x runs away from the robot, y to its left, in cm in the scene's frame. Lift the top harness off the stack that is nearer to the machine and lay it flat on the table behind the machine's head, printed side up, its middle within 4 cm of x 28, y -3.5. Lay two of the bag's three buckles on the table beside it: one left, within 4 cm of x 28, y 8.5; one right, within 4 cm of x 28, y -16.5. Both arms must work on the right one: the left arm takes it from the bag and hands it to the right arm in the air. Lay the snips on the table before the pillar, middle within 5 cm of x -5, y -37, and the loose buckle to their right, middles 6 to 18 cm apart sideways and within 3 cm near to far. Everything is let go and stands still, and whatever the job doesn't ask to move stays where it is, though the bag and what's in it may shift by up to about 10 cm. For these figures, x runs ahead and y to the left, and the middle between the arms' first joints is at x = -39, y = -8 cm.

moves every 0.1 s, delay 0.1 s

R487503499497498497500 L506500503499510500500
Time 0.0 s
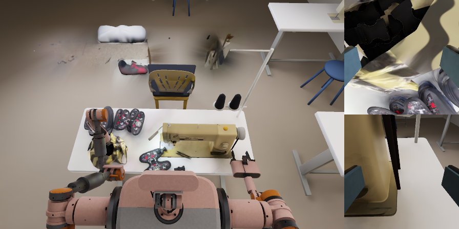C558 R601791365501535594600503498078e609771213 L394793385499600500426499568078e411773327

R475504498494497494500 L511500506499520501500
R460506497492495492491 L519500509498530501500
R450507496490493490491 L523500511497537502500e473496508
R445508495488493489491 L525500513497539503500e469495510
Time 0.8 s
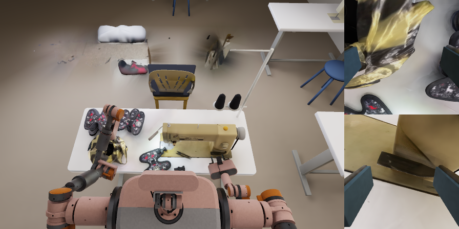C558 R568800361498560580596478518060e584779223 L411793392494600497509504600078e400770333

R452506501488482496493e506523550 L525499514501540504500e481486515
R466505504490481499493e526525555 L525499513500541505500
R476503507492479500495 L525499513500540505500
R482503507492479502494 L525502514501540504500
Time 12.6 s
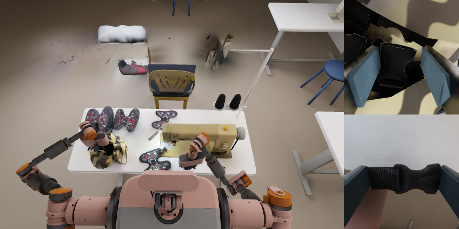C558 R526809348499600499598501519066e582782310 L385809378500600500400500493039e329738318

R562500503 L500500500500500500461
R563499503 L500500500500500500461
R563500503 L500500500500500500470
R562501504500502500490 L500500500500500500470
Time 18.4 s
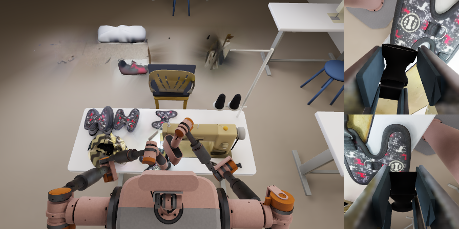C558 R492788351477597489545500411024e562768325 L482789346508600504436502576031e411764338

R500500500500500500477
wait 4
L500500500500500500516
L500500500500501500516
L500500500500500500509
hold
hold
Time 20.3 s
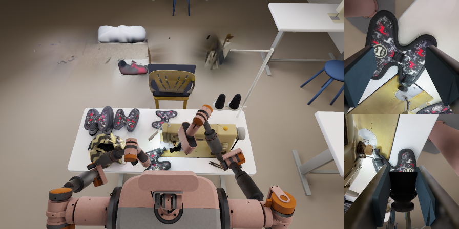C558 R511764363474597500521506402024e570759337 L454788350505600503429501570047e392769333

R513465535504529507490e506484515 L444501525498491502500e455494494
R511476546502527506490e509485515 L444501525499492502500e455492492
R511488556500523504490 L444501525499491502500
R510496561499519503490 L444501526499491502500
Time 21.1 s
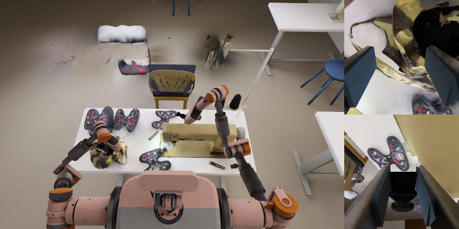C558 R520751401470593521456506410024e574747348 L412791369501600500416501554047e357761327

R509532547496513499490 L464526511
R509546537495509497490 L474521507e473482489
R509554529494506496490 L487511503e477478498
R509558524494504495490 L494503500
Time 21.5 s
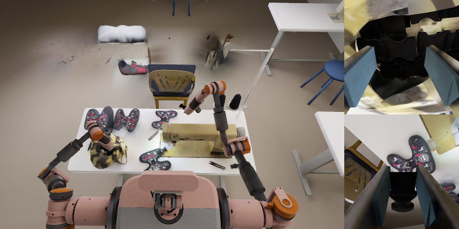C558 R524763422474594522440502420024e573743349 L398801375501600500415501553047e343755320

R508559520495503495490
R507559518495503495490 Le491486504
R505560511495502495490 Le488482505
R503559504495501495490 L498500500
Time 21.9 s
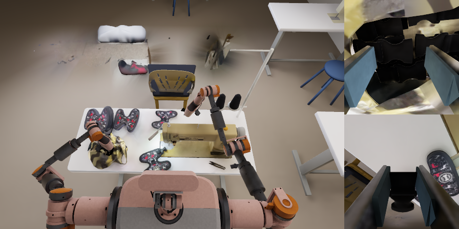C558 R528791432483597515435501424024e573743350 L396802375501600500415501552047e339750321

R502547500496500496490
R501534499497500497490
R500517500 Le491484505
R500504499 Le491485504
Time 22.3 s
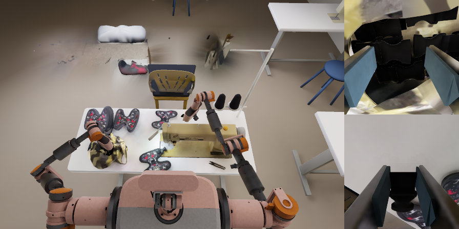C558 R529809433488599510434500425024e570741350 L396802375501600500415501552047e338748321

L498499500
hold
hold
hold
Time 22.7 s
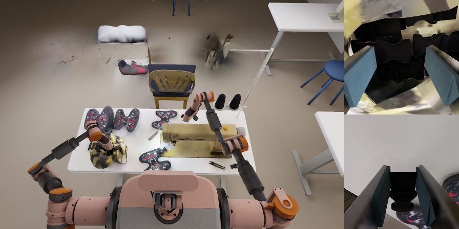C558 R529809433488599510434500425024e570741350 L396802375501600500415500553047e336746322

hold
hold
hold
hold
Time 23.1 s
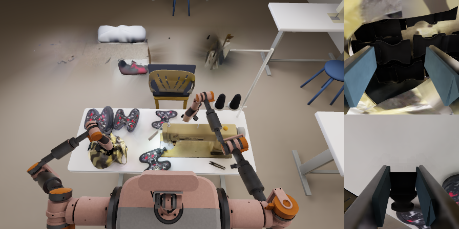C558 R529809433488599510434500425024e570741350 L396802375501600500415501553047e336745322

hold
R499505500 L503507499500500501505
R500510501 L506513498500500501505
R500511500 L508510497500500500516
R500511499 L509505495500500499514e497493503
R500511500 L508503496500500500514e496491504
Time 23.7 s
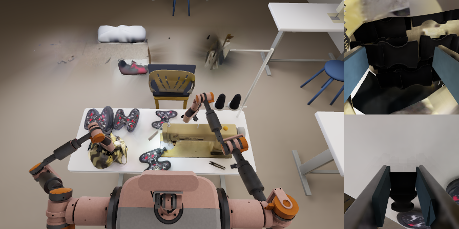C558 R529812433488599511434500425024e570741350 L398806374500600500415500552064e337746322

R500512500 L505503496500500501511
R500507500500500500519 L504505497
R500502499500500500519 L502507499
R500500500500500500510 L501507499
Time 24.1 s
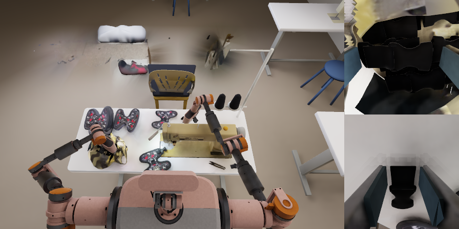C558 R529816433488599510434500425037e569741350 L400807373500600500414500552077e337745323

L500507500
R501490499 L500504500500501500460
R502480498 L500502500500500500460
R501473497500500500509 L500500500500500500460
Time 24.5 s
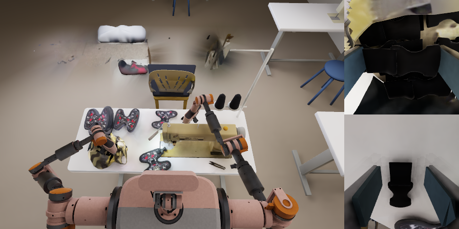C558 R529814432489599510435500424042e570742349 L401809373500600500415500552066e337746323

R501469497501500500509 L501500500500500500460
R499464497501500501520 L501500500500500500460
R498460496500500501518
R499467497500500500513
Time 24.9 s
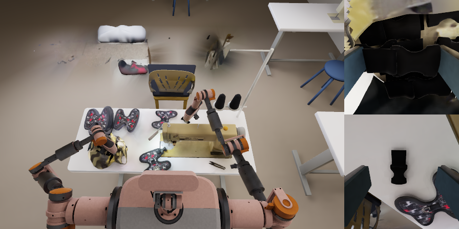C558 R529800430489599510435500424067e571742350 L401809373500600500415500552066e337746323

R498474499501500500509
R499487499
R500496500
hold
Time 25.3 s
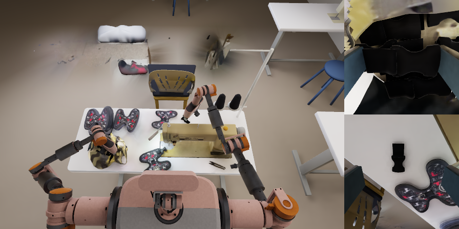C558 R529791430488599511435501424077e571740351 L401809373500600500415500552066e337746323

Re495500499
L500487500500497500490
L499474500500494500490
L500461502500491499490
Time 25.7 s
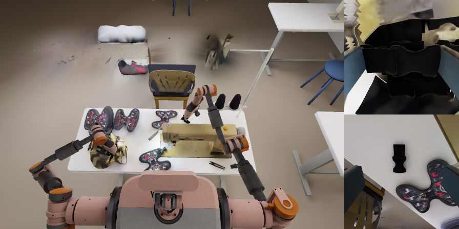C558 R529791430488599511435501424077e570740350 L401807372500600499413500549066e337745324

L501454502501489500490
L508462510501487500490
L515473518500486499490
L525484530500481500490
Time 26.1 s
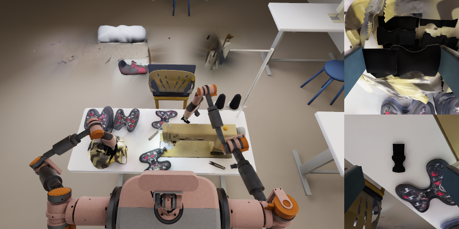C558 R529791430488599511435501424077e570740350 L403791375500600500405500532066e340742330

L533492540501476500490
L539497544501475499490
L540498545500474499490
L540502545500474500490
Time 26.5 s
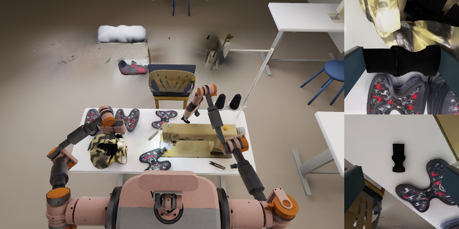C558 R529791430488599511435501424077e570740350 L416788391500600500400500495066e357743342

L539506545501474500490
L539511544501474499490
L538515543501474498490
L538518542501474498490
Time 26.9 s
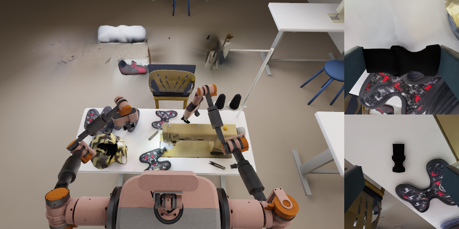C558 R529791430488599511435501424077e570740350 L430791407500600501408500461066e375742351

L537520541501474499490
L537521541501474499490
L536520541501474499490
L530522533500479499490
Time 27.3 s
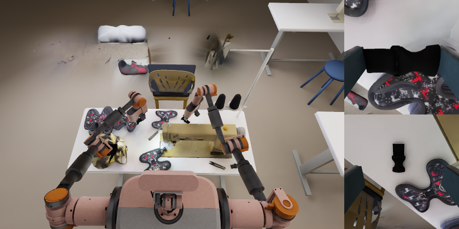C558 R529791430488599511435501424077e570740350 L445799425501600503431503427066e397739357

L524524525500484499490
L514530513500491500490
L506535504500497500490
L501528500
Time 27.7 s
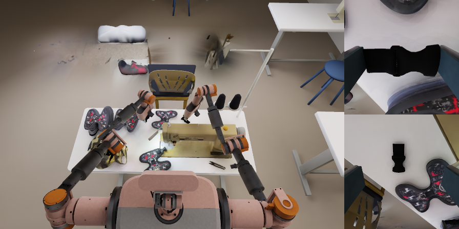C558 R529791430488599511435501424077e570740350 L456811436502600505451505413066e418729360

L500520499
L500510499
L500502499
hold
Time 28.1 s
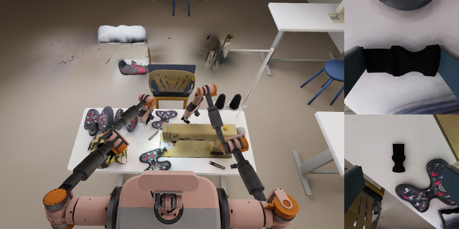C558 R529791430488599511435501424077e570740350 L456818436502600505451505413066e422728359

hold
hold
L500500500500500500514
L500500500500500500513
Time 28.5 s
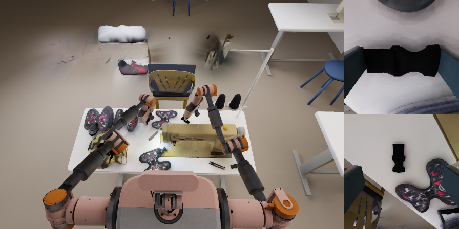C558 R529791430488599511435501424077e570740350 L456818436502600505451505413068e422728359

L500500500500500500507
hold
hold
hold
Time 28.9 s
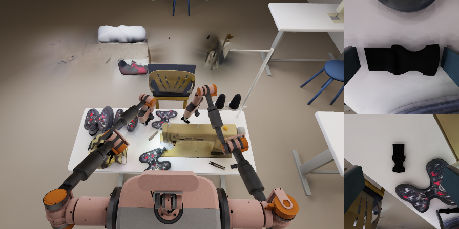C558 R529791430488599511435501424077e570740350 L456818436502600505451505413079e421728359

L500490500
L500480499
L500472498
L500468497
L500464496
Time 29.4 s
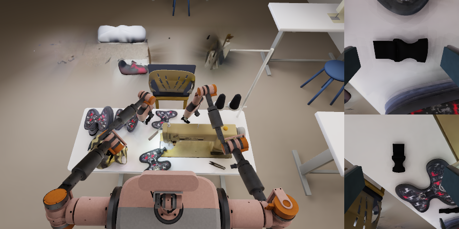C558 R529791430488599511435501424077e570740350 L456809436502600505452505412079e417729360

L500461495
L500468496
L500475498e489490505
L500487499e492492504
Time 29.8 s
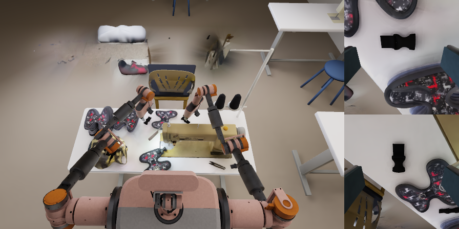C558 R529791430488599511435501424077e570740350 L456796433502600505452505413079e412729361

L499497500
hold
hold
hold
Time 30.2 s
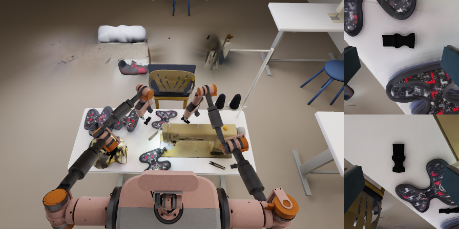C558 R529791430488599511435501424077e570740350 L456793434502600505452505413079e410727361

hold
hold
hold
hold
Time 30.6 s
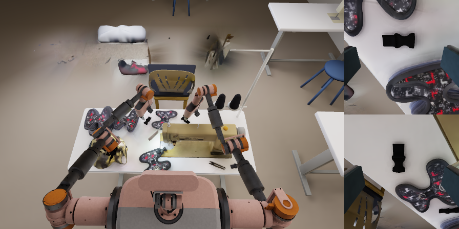C558 R529791430488599511435501424077e570740350 L456793434502600505452505413079e410727361

hold
hold
hold
hold
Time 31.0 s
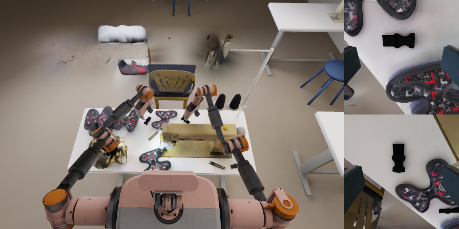C558 R529791430488599511435501424077e570740350 L456793434502600505451505413079e410727361

hold
hold
hold
hold
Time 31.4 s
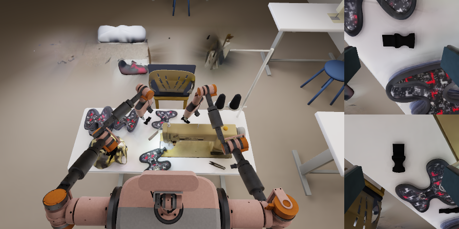C558 R529791430488599511435501424077e570740350 L456793434502600505451505413079e410727361

done
